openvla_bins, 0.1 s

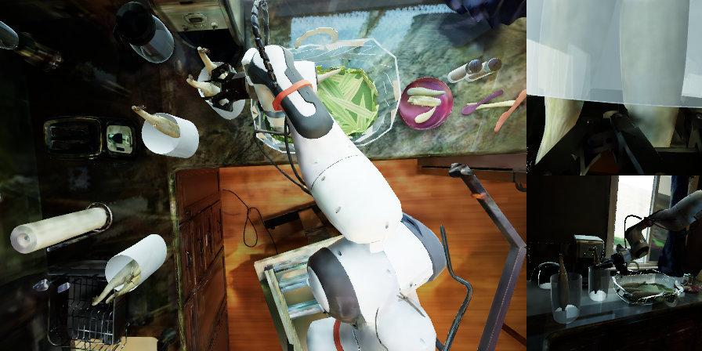R -180 -265 678, -92 -5 38, 0 99 14, 42. Camera 1066, -7 6 -100

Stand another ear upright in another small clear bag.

128 128 128 128 128 128 5
